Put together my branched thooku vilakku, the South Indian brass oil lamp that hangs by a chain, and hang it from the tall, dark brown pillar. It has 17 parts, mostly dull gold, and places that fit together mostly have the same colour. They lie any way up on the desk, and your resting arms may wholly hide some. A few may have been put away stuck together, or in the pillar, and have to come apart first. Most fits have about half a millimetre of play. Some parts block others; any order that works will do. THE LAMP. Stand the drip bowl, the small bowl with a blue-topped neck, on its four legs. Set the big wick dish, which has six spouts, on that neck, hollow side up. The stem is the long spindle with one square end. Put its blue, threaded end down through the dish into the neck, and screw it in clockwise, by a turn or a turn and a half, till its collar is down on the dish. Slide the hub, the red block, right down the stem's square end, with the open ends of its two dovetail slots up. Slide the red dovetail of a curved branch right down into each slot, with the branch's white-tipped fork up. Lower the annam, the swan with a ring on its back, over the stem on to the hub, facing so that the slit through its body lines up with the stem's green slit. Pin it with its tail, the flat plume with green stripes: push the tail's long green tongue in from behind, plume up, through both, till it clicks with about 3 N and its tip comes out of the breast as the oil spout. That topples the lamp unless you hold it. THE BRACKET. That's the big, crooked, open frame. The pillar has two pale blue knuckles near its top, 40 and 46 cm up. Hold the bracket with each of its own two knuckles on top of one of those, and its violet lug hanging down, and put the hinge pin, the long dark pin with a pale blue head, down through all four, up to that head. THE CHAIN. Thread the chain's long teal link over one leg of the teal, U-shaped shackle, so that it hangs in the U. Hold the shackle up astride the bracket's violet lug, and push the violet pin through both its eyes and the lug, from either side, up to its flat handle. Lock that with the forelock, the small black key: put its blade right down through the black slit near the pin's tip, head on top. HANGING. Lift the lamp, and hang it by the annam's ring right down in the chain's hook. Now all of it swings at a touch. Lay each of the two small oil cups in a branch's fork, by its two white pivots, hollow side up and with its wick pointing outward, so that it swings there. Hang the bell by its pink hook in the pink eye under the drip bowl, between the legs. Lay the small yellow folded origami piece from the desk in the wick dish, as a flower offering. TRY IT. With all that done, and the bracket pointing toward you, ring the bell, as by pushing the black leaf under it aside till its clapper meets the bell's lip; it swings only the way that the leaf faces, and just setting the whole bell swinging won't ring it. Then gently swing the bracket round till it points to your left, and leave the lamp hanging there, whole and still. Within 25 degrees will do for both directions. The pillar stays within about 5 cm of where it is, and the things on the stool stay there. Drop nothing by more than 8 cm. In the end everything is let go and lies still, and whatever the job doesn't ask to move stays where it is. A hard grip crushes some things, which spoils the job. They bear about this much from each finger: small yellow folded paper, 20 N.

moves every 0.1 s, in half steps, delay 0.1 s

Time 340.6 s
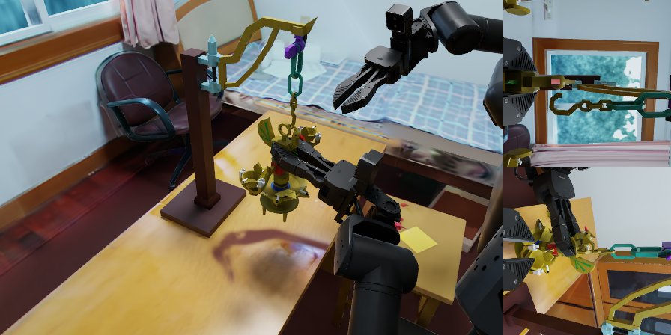C537 R548601439428542445439500579021e682580470 L512609414423481561562500578024e543649292

hold
hold
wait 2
L505502509
L513504518497500499490
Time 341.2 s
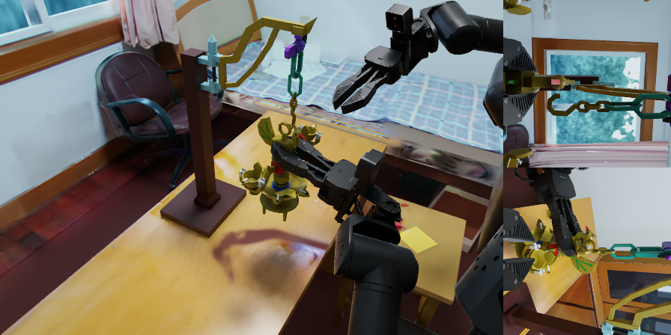C537 R548601439428542445439500579021e682580470 L513608415423481561562499578024e544649293

L515506521
L510504517
L508506514
L508508514
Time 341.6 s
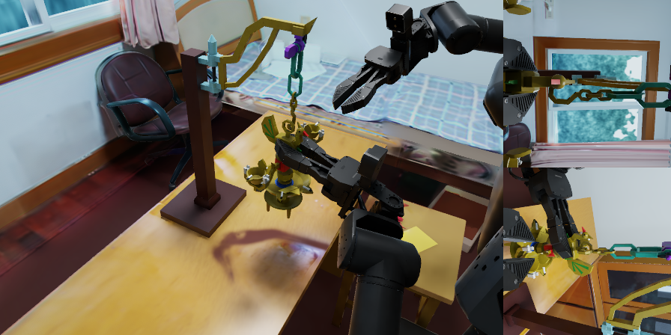C537 R548601439428542445439500579021e682580470 L515609418423481561562500578024e545650296

L507508512
L506508510
L505510509
L504510507
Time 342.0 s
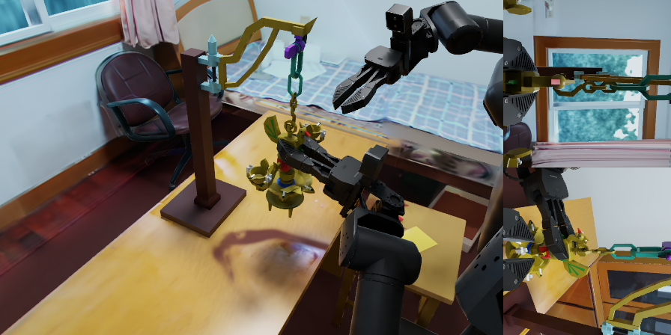C537 R548601439428542445439500579021e682580470 L516610420423481561562500578024e545651298

L503512505
L502512503
L503512501
L503512501
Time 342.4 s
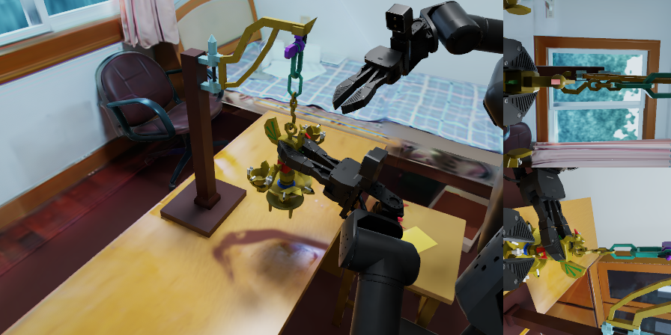C537 R548601439428542445439500579021e682580470 L516612420423481561562500578024e546651298

L501510502
L501508502
L503504501
L503504501
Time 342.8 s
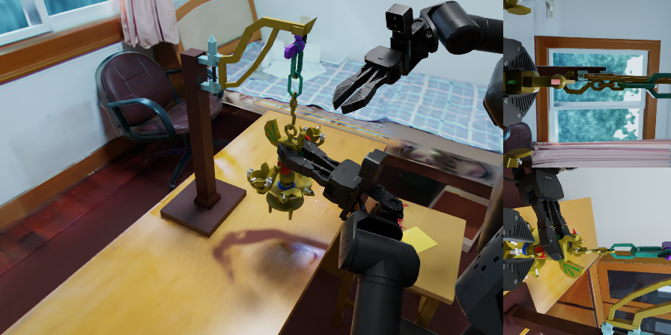C537 R548601439428542445439500579021e682580470 L516613420423481561562500578024e546651297

L501504502
L501504502
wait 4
L501502502500500500514
hold
hold
L500502500498500501494
L500502500498500501490
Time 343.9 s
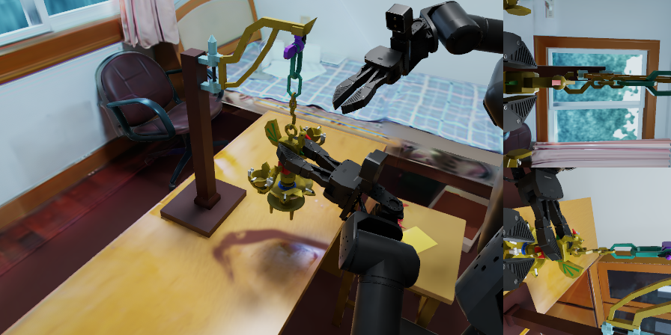C537 R548601439428542445439500579021e682580470 L517613420423481561562500578034e546651297

L500502500500500500492
hold
hold
hold
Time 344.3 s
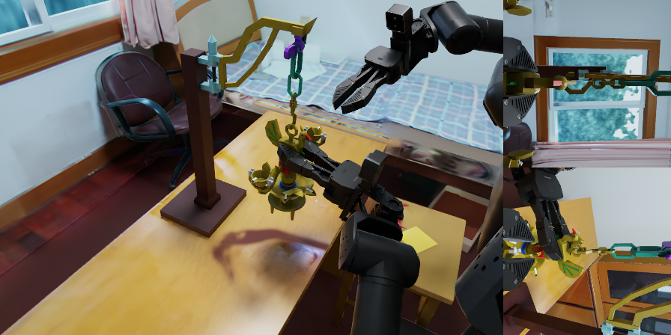C537 R548601439428542445439500579021e682580470 L517613420423481561562500578027e546651297

hold
L500500500500500500525
L500500500500500500525
L500500500500500500519
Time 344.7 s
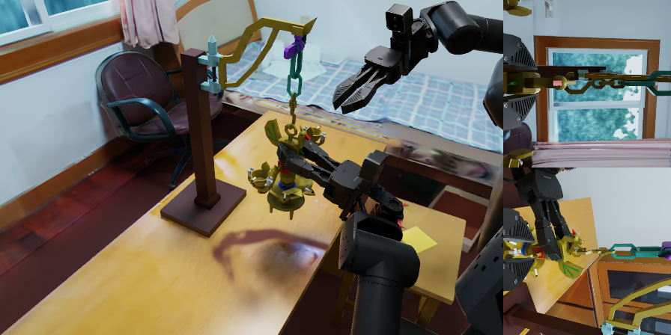C537 R548601439428542445439500579021e682580470 L517613420423481561562500578044e546651297

L500500500500500500507
hold
hold
hold
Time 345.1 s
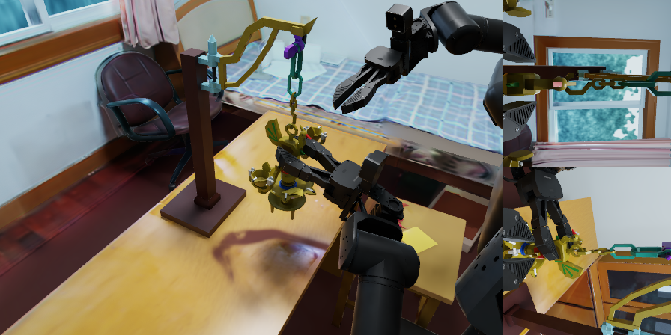C537 R548601439428542445439500579021e682580470 L517613420423481561562500578050e546651296

hold
L521504485500508500500
L541510471500516500500
L532510476500512500500
L527508479500510500500
L530506477500512500500
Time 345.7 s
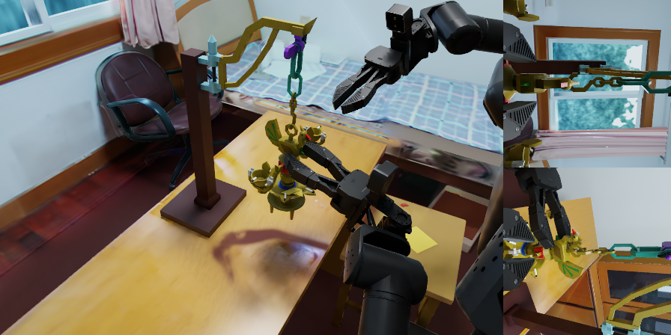C537 R548601439428542445439500579021e682580470 L523614415429480568569500572050e545649288

L529508478499512498500
L525504483499510498500
L519504486500508500500
L514504489
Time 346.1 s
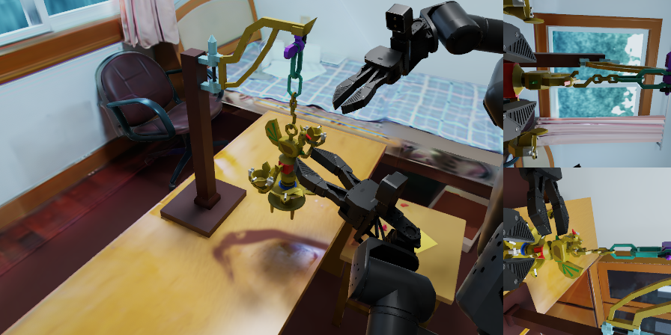C537 R548601439428542445439500579021e682580470 L528616411434481573574501567050e545646281

L513504490500504500500e508498483
L514502492502506499500
L510504489
L510502489500504500500
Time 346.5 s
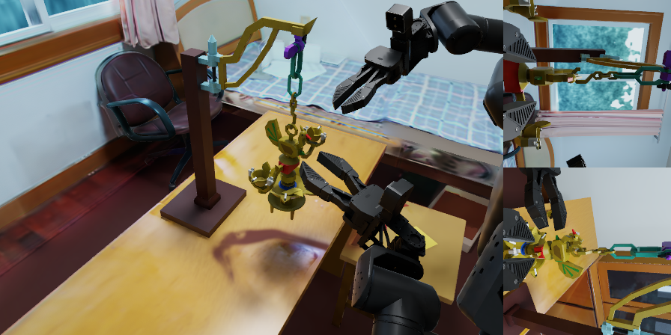C537 R548601439428542445439500579021e682580470 L530616410436480575576500565050e545645278

L507502493
L502500496
hold
hold
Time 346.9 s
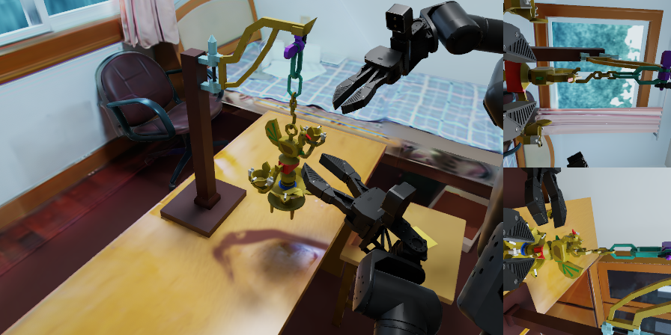C537 R548601439428542445439500579021e683580470 L531616409438480576577501564050e544641274

hold
R506520499499500503500 L486516481496510498500
R515540498498498504500 L472532461492520495500
R521556496494498501500 L459538448490520499500
R512536497 L474522469493510500500
R514536496496498500500 L472524470493510500500
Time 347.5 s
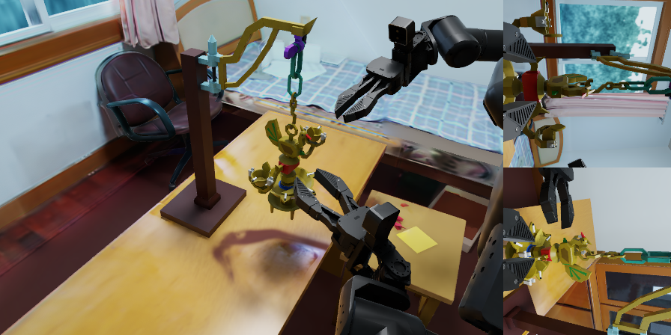C537 R551609439428539443439501579021e686581468 L526623402447486584585502553050e539628262

R517540497498496504500 L469530460493520497500
R521556496494498501500 L455542450490520499500
R513536499 L472526470493510500500
R510538501496498500500 L472526470493510500500
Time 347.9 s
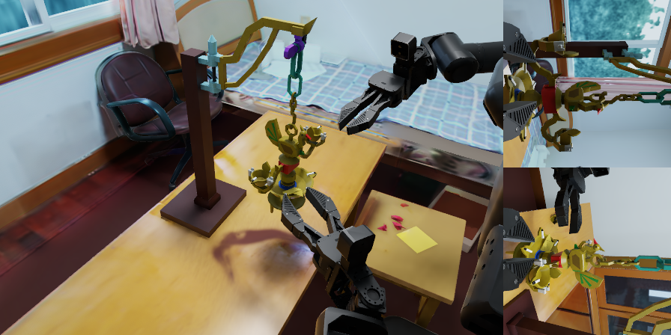C537 R554616438428535441437500577021e688582467 L521629394460492591592502540050e536613254

R507544500498498504500 L471532459492520498500
R511558498495498503500 L454544448488520500500
R508536498 L471526468493510500500
R504538500497498499500 L472526470493508500500
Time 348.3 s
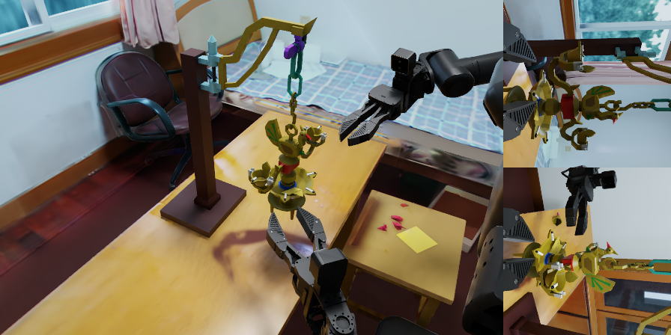C537 R555624438428532439436500577021e687583467 L515635386472498596596502529050e534603250

R499544498497496502500 L472530458491518496500
R499558498494496501500 L456544447487518498500
R499540498 L473528467493510500500
R497540499498500501500 L475526466492508498500
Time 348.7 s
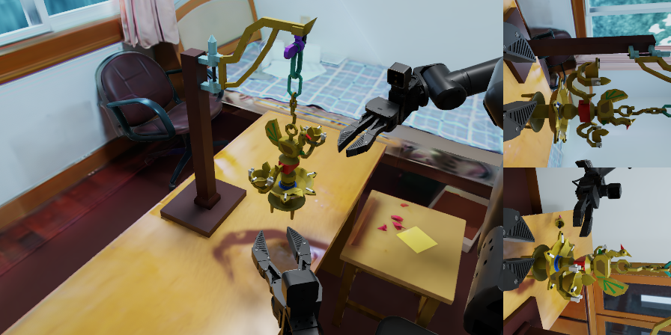C537 R555632438428529437434500575021e683584470 L510641378483504598598502517050e534597249

R491544501498498504500 L473532456488514496500
R492558498494496501500 L459542445485514498500
R495538499 L476526468491508501500
R493538500498498501500 L475524466489504502500
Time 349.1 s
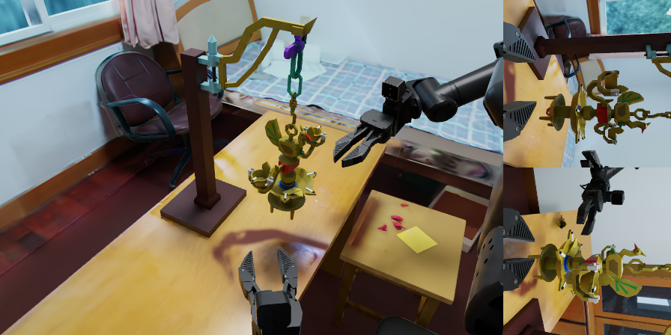C537 R554640437429526435433501574021e677586473 L505648370490512599600501510050e533593248

R485542502498498504500 L475528455486510499500
R483556499 L463538443482510497500
R490538499 L475524466488504500500
R490536499497498502500 L476520465487502501500
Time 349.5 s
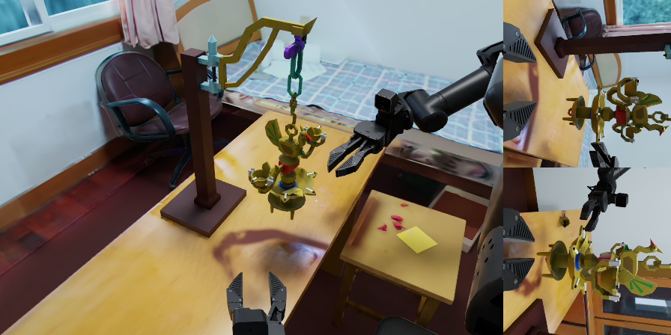C537 R551647437429524434432501573021e670590476 L500654361497521598600500503050e533589248

R482542502496498505500 L476528454483504499500
R481558500497498502500 L466536441478504499500
R488536500 L481522465486502499500
R488538500497498499500 L480520463484498500505
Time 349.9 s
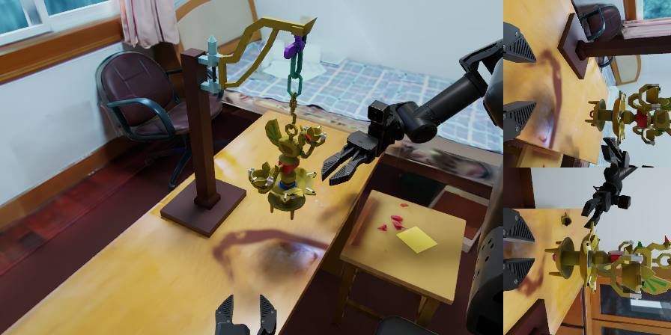C537 R547655438429521433431500572021e661594478 L496659352500533594600499500050e533584248

R480544503497498502500 L481528450478498502505
R480554498497496502500 L478534441475498501500
R480556498497496502500 L481536441474498500514e493456511
R478556499497496502500 L481534441474498500514e491456512
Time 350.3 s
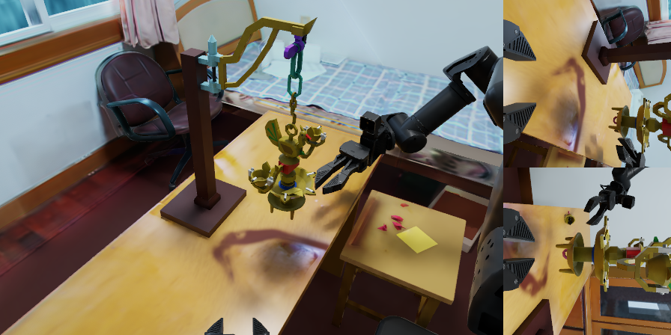C537 R543663438430517431430500571021e652601478 L493665341499548588600499502057e533578248

R481552500 L480530449477498500510
R488530500e482534490 L488518470487498501500
R495510499e499518494 L490512476489498502514
L491514473488498500513
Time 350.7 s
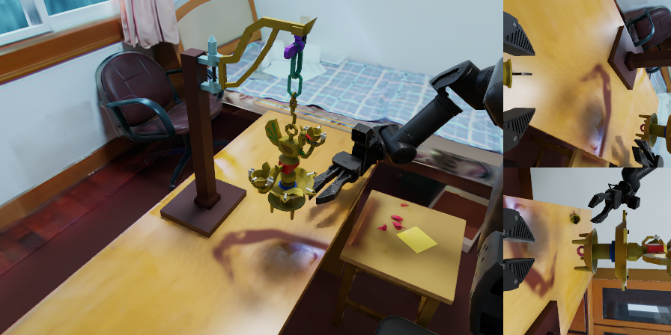C537 R541670438431516430429500570021e646607476 L490669334498558581600500503069e533572250

L491516473488498500510
L494514478490498499500
L494510483491498501500
L493508485494500501500
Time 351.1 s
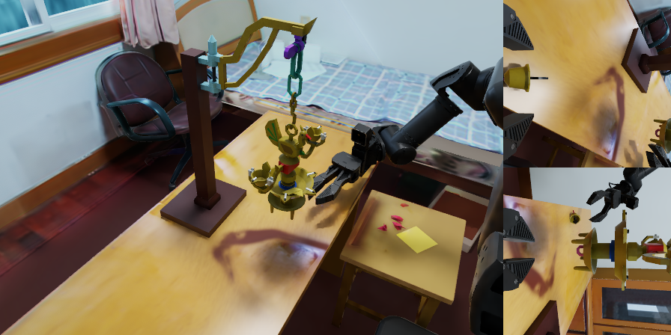C537 R540670438431516430429500570021e647607476 L488672329497564577600500504079e532570250

L497508488494500501500
L494508487493500500500
L494506487493500500500
L495504491
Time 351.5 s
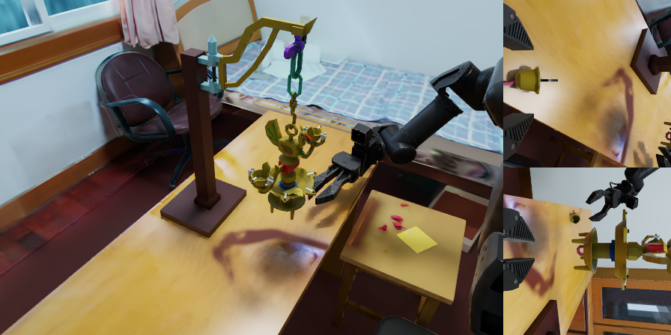C537 R540670438431516430429500570021e647607476 L488674326497568574600500504079e532568251

L495502496
hold
hold
hold
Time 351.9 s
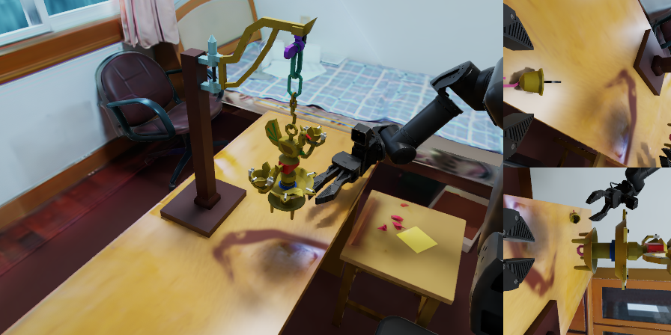C537 R540670438431516430429500570021e647607476 L487674326497568573600500504079e532570251

hold
L498520520500500500484
L499536536501500502484
L502534541503500501487
L497518523501500502495
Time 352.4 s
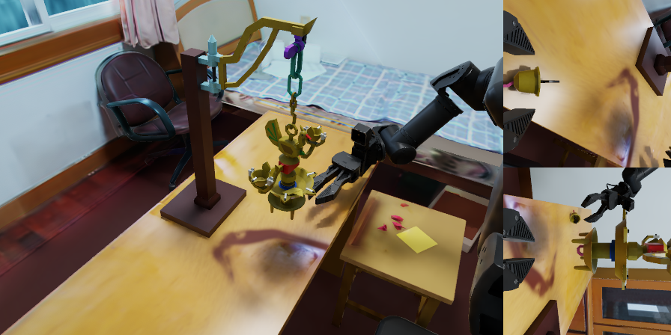C537 R540670438431516430429500570021e647607476 L488680331497568573600500504065e532574250

L495514519
L495518519
L499516522
L498512515
